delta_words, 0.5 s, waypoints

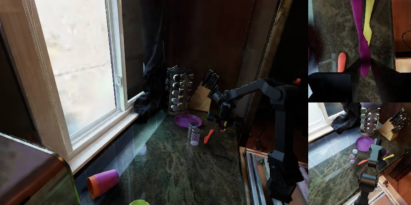R 426 498 777, 16 95 27, 88 -2 -47, 15. Camera 546, 0 40 92, 100 -1 0

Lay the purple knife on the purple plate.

R left 108 up 24 away 41 ccw 15 close 15
